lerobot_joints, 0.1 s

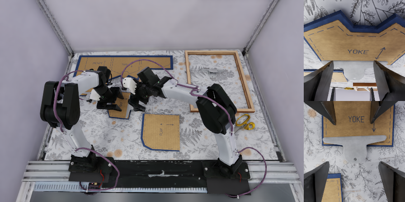R joints 47 121 89 -19 -26 -30, 307 119 74, 4 72 -70, 100 -7 0, 87. L joints -6 105 65 -50 9 -93, 311 212 33, -2 -17 -99, 100 -4 -2, 69. Camera -126 1 855, 49 4 -87, 4 -100 -2
{"right_j1.pos": 46.7, "right_j2.pos": 120.7, "right_j3.pos": 89.0, "right_j4.pos": -19.2, "right_j5.pos": -25.7, "right_j6.pos": -29.5, "right_grip.pos": 100, "left_j1.pos": -5.6, "left_j2.pos": 104.9, "left_j3.pos": 65.1, "left_j4.pos": -50.0, "left_j5.pos": 9.4, "left_j6.pos": -93.0, "left_grip.pos": 79}

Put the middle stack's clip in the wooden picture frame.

{"right_j1.pos": 46.5, "right_j2.pos": 120.9, "right_j3.pos": 89.7, "right_j4.pos": -20.2, "right_j5.pos": -26.8, "right_j6.pos": -30.4, "right_grip.pos": 100, "left_j1.pos": -5.6, "left_j2.pos": 104.7, "left_j3.pos": 65.0, "left_j4.pos": -49.9, "left_j5.pos": 9.4, "left_j6.pos": -93.1, "left_grip.pos": 80}
